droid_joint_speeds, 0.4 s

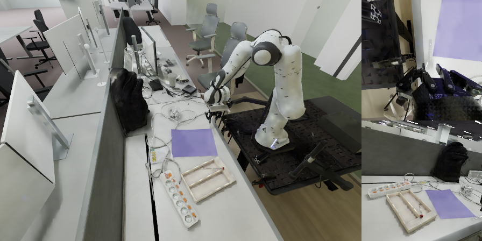R joints -24 22 -21 -145 41 153 13, 267 -294 49, 2 21 -98, 99 -12 -1, 43. Camera 746 550 931, -18 -71 -68, -97 25 -1

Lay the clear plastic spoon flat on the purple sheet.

[-0.02, 0.05, 0.03, 0.02, 0.04, 0.02, -0.05, 0.52]
